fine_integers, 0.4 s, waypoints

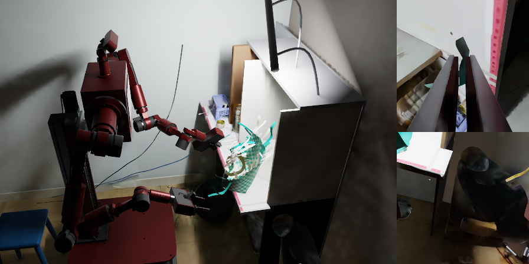R 389 -418 114, 92 0 -39, 11 -96 27, 92. L 548 77 69, 63 42 -66, -75 12 -65, 5. Camera 208 -1553 1291, 11 82 -56, 99 -14 0
38911,-41809,11401,24590,3701,16372,9159,54765,7698,6884,-16567,15910,-2277,516

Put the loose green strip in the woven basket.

38917,-41582,11545,24575,3702,16393,9159,53988,8542,7925,-16559,15853,-2247,0
